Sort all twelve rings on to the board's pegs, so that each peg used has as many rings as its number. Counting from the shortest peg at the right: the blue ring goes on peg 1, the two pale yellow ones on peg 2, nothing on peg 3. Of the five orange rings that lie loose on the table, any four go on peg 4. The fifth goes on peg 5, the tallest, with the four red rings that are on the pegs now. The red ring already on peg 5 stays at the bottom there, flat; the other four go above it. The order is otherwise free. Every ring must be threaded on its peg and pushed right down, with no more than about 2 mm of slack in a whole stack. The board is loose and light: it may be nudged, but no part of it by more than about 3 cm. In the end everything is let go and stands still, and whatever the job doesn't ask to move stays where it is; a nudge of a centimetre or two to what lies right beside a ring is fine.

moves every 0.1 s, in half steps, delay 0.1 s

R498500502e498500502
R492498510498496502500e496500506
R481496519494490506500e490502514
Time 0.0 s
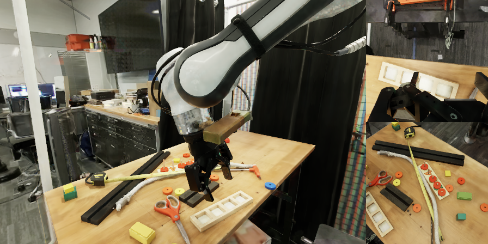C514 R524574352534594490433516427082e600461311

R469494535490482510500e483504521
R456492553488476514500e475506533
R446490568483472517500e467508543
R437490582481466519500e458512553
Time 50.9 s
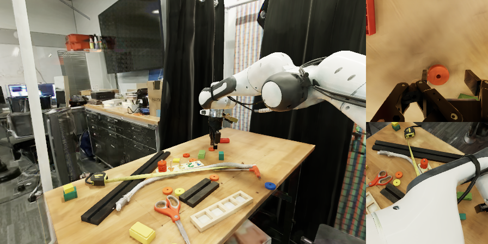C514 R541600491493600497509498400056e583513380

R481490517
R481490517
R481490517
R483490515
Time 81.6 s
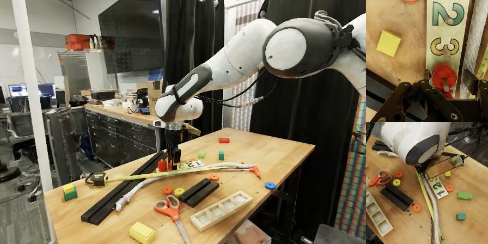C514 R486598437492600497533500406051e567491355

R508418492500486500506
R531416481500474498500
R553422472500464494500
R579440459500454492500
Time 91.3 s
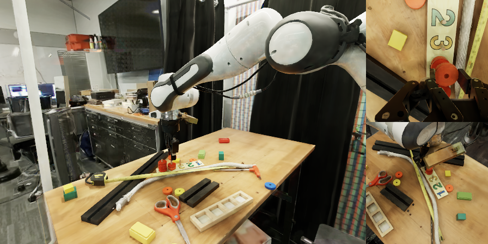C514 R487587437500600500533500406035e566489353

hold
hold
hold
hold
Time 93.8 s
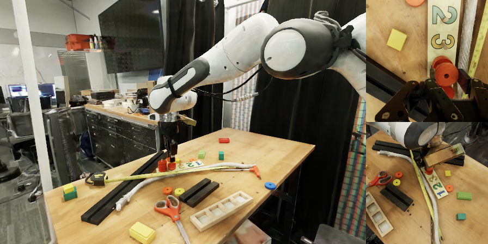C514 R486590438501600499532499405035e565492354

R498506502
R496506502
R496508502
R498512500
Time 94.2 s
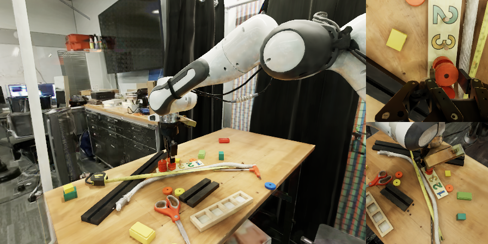C514 R486591438501600499532499405035e564492354

R498516500
R498512500
R502512498
R504512496
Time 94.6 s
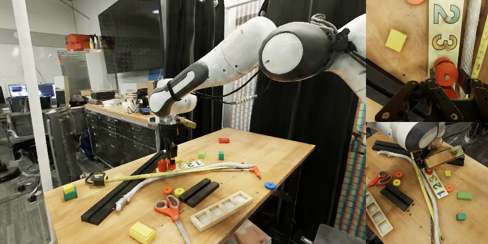C514 R485593438501600499532499405035e564493355

R508514492
R510516490
R510512490
R510508490
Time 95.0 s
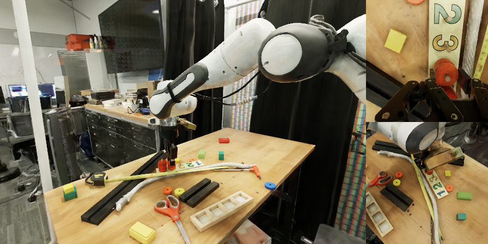C514 R485594438501600500532499405035e564493355

R510508490
R510508490
R510508490
R510508490
R500500500
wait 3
R500500500500500500516
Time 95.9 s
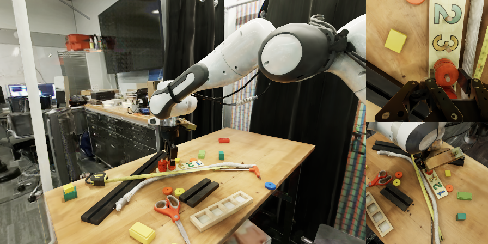C514 R485594438501600500532500405035e564493355

R500498500500500500516
R500498500500500500516
R500498500500500500509
R500484500
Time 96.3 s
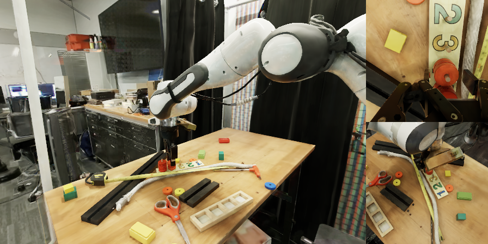C514 R485594438501600500532500405051e564493355

R500470500
R500452492500512500505
R503438480500526500505
R505438454498540498500
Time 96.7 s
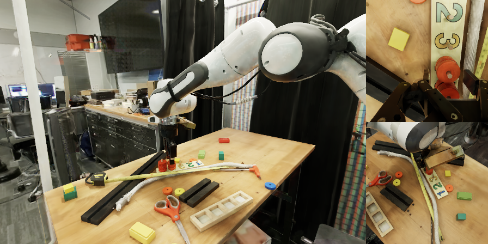C514 R484591439499600501528501404056e564492354

R506442432496548498500
R511458414496552496500
R517472405496554496500
R523482401498554496500
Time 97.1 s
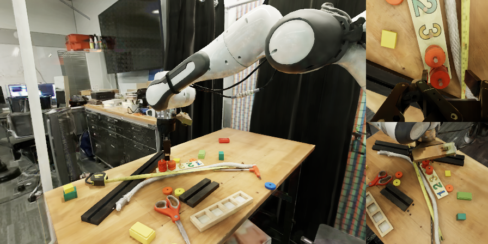C514 R482585429499600500500500400056e565487348

R525486403498554496500
R523490407500556498500
R523490409500556500500
R523494409502556500500
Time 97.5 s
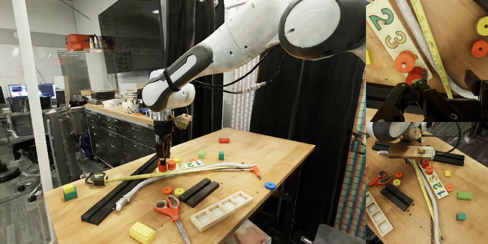C514 R481585417500600499473499404056e567481341

R523496409502556500500
R523506413502556500500
R523516417502556500500
R522530433500548500500
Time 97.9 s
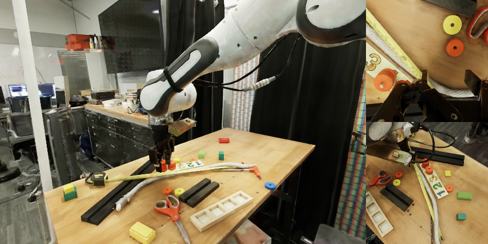C514 R481586406500600499450500413056e568478337

R524538449500540500500
R523536465500530500500
R523532479502520500500
R518524487502512500500
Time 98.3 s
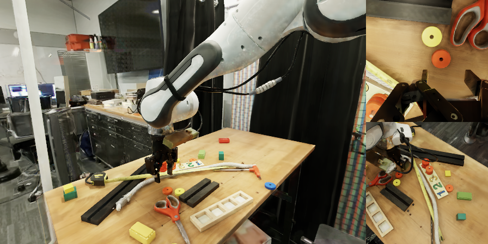C514 R482593400500600499436500423056e568477334

R514520490502506500500
R512518492
R510520494
R510522494
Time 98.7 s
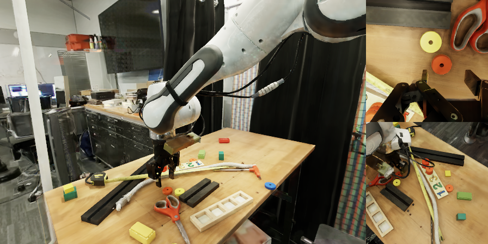C514 R483595400500600499435500424056e568477334

R508522494
R508518494
R506512496
R506506496
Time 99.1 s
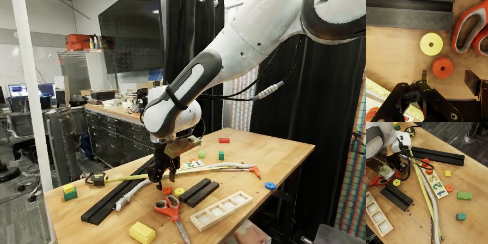C514 R483598400500600500435500424056e567478334

R506504496
R506502496
R506502496
R506502496
R506500496
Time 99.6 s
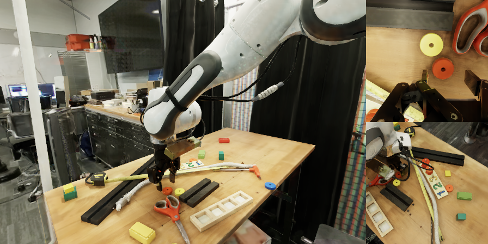C514 R483599399500600500435500424056e567478334

R504498496
R504496498
R504496498
R502496498
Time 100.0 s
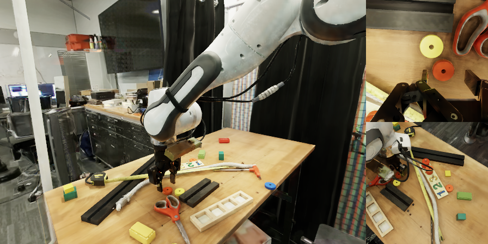C514 R484599399500600500434500425056e567477334

R502496498
R502496498
R502496498
hold
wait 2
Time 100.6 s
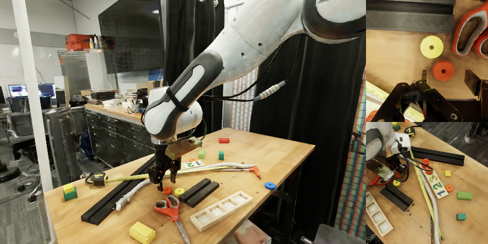C514 R484598399500600500434500425056e567477334

hold
R496510504
R494520508
R494526508
R494532508
R494534508
R492532508
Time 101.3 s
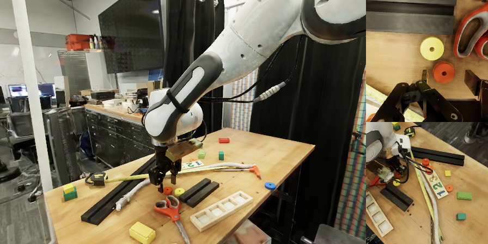C514 R484601399500600500434500425056e567478334

R492528508
R492522508
R492516506500498500460
R492514506500498500460
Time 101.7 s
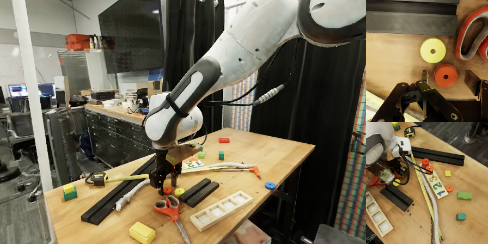C514 R484603399500600500434500425049e566478334

R492510506500498500462
R492510506500498500472
R492510506500498500481
R492508506500498500481
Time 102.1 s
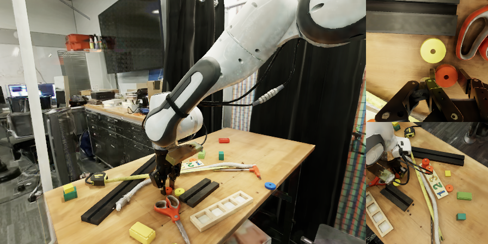C514 R484602399500600500434500425035e566478334

R492498506500498500481
R492488506
R492462506
R492438506
R498420504498484500490
R506408498498470498490
R512410510498458496490
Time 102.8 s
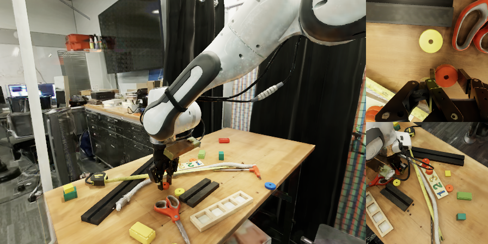C514 R481595400498600501437499422035e568477334

R517420523498454494490
R520438547498450494490
R522454563498446494490
R520470575500444494490
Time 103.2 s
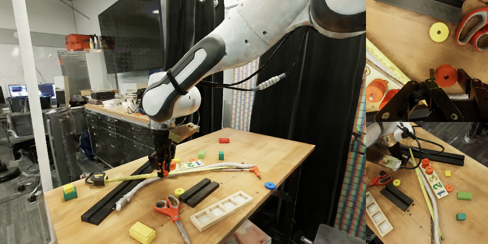C514 R482586405498600500457499410035e570476334

R515482581500444494490
R511492582500442494490
R507498582498442492490
R505500584498442492490
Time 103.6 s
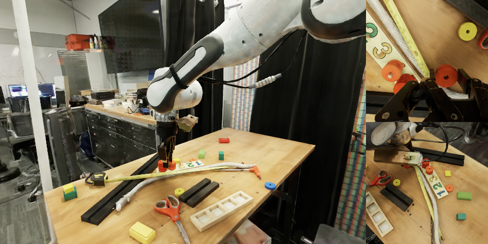C514 R485584417498600500486500401035e570478340

R503500584498444494490
R502500564500458494490
R502500558500462494490
R502498550500464494490
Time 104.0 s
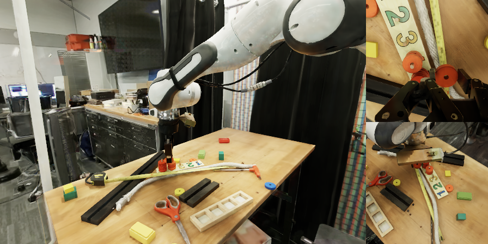C514 R485584426498600500505500400035e568482345

R503496546498466494490
R503496540498472494490
R505500536498476494490
R505502532500478494490
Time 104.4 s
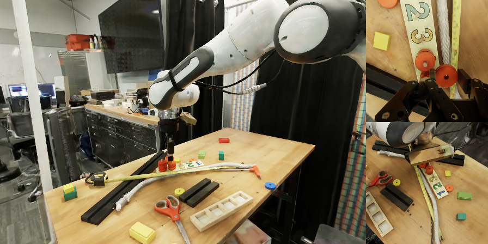C514 R485585432498600500519500402035e567485348

R505504528500480494490
R505504524498480494490
R505504524498480496490
R507504524498480496490
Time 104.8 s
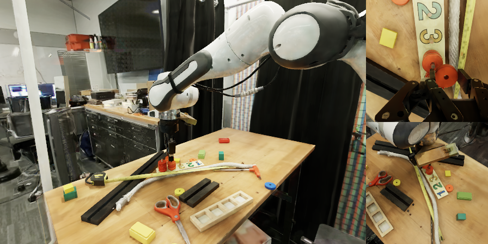C514 R485587434498600500526501403035e566487350

R507500522498484496490
R507498516500488496490
R506494512500492496490
R504492508500494494490
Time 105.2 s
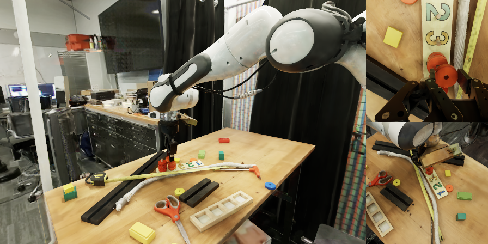C514 R485588436498600500530501405035e566489351

R504492508500494496490
R506492508498496496490
R506494506
R506496506
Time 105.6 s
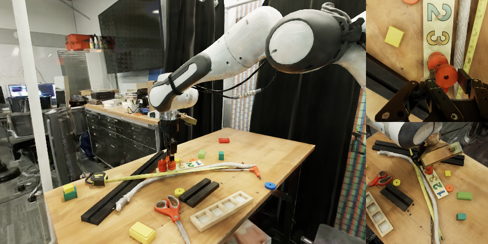C514 R486587436500600500532500405035e566489352

R502498504
hold
hold
hold
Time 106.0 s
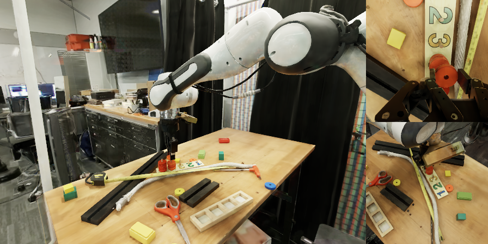C514 R486587437500600499532499405035e566490353

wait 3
R502504502
R502508504
R502510506
R502512508
R502510510
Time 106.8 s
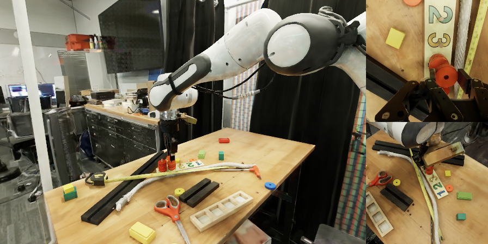C514 R486588437500600499532499405035e566490353

R502510510
R500506510
R500504508
R498502506
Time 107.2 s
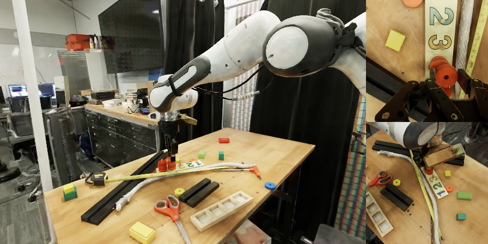C514 R487589437501600499532499405035e565491354

R498502506
R498502506
R498502506
R498502504
R498502504
R498502504
R498500504
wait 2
R500502502
R500504504
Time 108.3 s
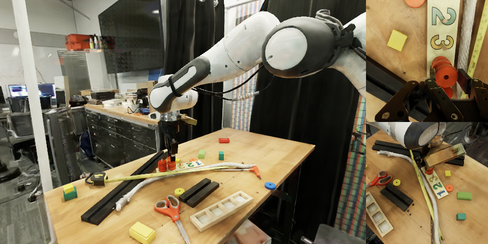C514 R486589438500600499532499405035e565491354

R500506502
R500508502
R498506502
R498506502
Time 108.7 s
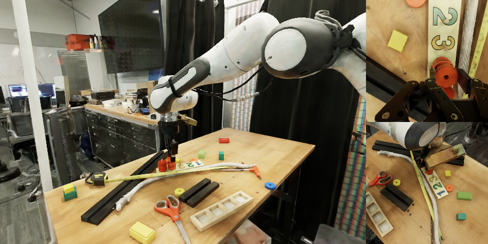C514 R486590438500600499532499405035e565491354

R498506502
R498506502
R500510500
R500512500
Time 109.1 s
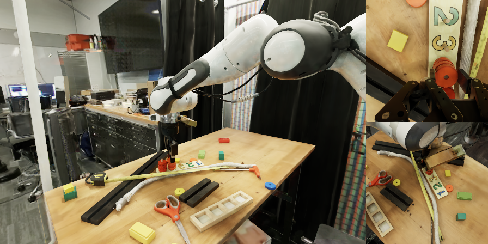C514 R486591439500600499532499405035e565492354

R500510500
R500506500
R500506500
R500506500
R500506500
R500506500
R500506500
R500506500
R500504500500500500516
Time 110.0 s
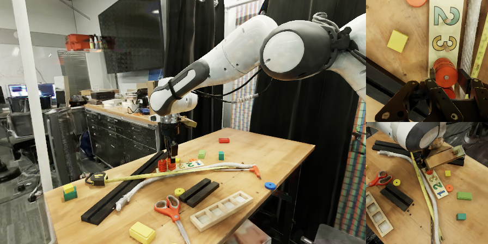C514 R486592439500600499532499405035e565492355

R500502500500500500516
R500500498500500500516
R500496498500500500509
R500476496500508500506
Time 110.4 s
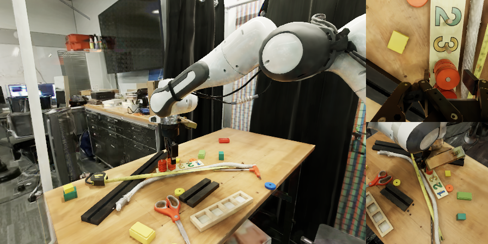C514 R486593439500600500532500405051e564493355

R502460496500516500505
R506452500500532500505
R512446500498546500500
R520448501498554498500
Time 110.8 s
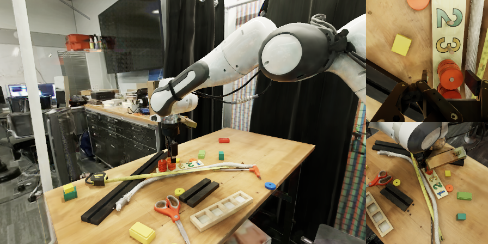C514 R486591442499600501522501403056e565493355

R528450499496556498500
R532456499496558496500
R534460499496558496500
R536464499494558496500
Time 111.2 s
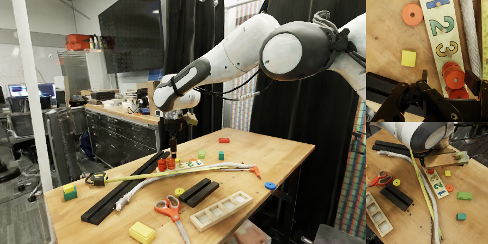C514 R491588446499600502493502400056e565492355

R534466499494558498500
R534470499494560498500
R534470499494560498500
R534472499494560498500
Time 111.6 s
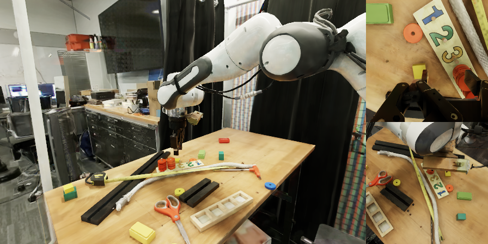C514 R495587450499600502469502405056e566491355

R534474497494558498500
R534476497494558498500
R536480497494558498500
R536482497494560498500
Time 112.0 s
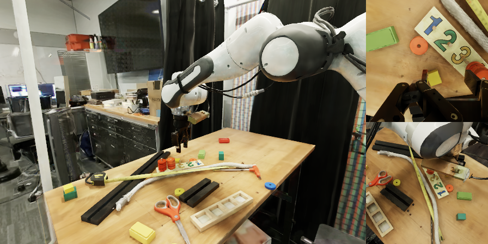C514 R499586454499600502445501417056e566491355

R536486497494560496500
R534492495492560496500
R534498495492560498500
R530504497494560498500
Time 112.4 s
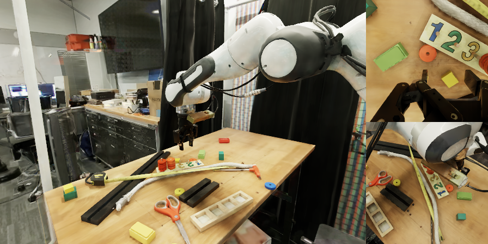C514 R504586457499600502424501435056e567492356

R530508499494560498500
R526512497494558498500
R522516497494558498500
R518524495496552498500
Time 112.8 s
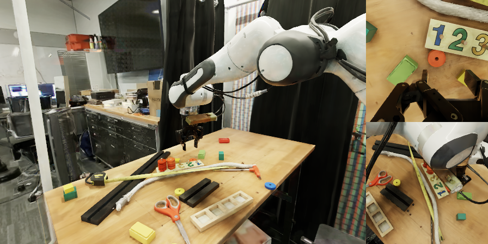C514 R508589460500600501409500458056e566493357

R512528494496544498500
R506520492498530500500
R502518490498520500500
R500516488498514500500
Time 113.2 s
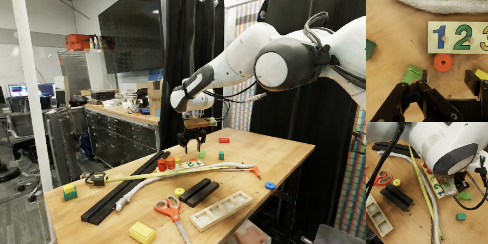C514 R510594461500600500404500472056e565495358

R500514486498510500500
R501512484498508500500
R501512484498508500500
R501510484498508500500
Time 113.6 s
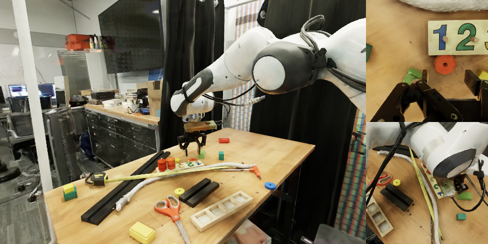C514 R510597461500600500404500473056e565496359

R499510484498508500500
R499506484498508500500
R499500484498508500500
R499496484498508500500
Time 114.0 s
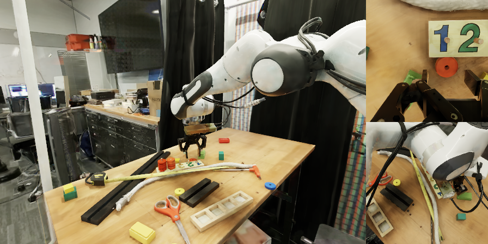C514 R510600461500600501404501473056e564497359

R499492484498508500500
R499490484498508500500
R501490484
R502490486
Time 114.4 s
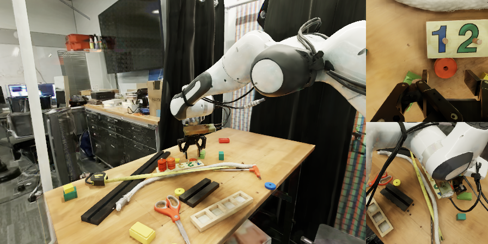C514 R510600461501600501403501476056e564497359

R504490488
R506492490
R504494494
R504496496
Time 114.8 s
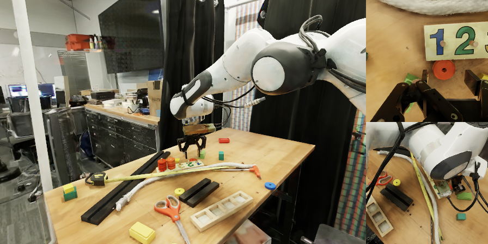C514 R510599459500600500403500477056e564496358

hold
hold
hold
R496512502
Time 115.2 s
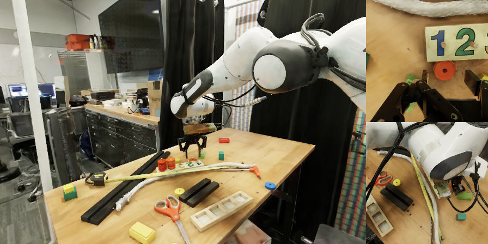C514 R510598459500600500403500477056e564496358

R494522506
R494528506
R494532506
R494532508
R492532510
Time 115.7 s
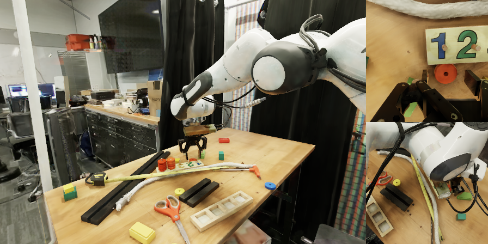C514 R511601458501600499403501477056e564496358

R490526512
R490522512
R490518514504498502460
R487514516504496502460
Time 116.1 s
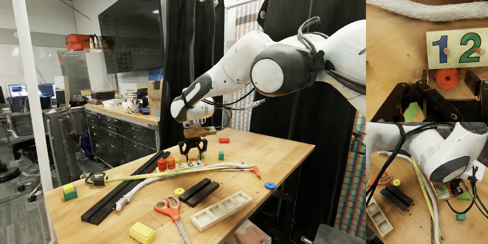C514 R511603458502600498403501478054e563497358

R487512516504496502462
R487512516504496502472
R487510516504498502481
R490510514504498502481
